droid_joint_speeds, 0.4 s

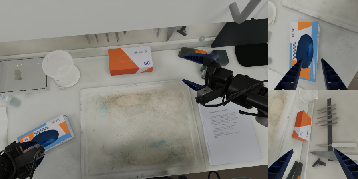R joints -30 -88 54 -114 -25 -6 -120, 442 -188 228, 61 66 -43, 50 10 86, 102. L joints 37 50 26 -125 -108 -66 -19, 224 387 104, 37 -25 -90, -87 -43 -24, 47. Camera 168 30 869, 32 -3 -95, -10 -99 0

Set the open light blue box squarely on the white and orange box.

[-0.02, 0.00, 0.01, 0.01, 0.00, 0.00, 0.00, 0.00, 0.00, 0.01, -0.06, -0.01, -0.08, 0.01, 0.03, 0.55]
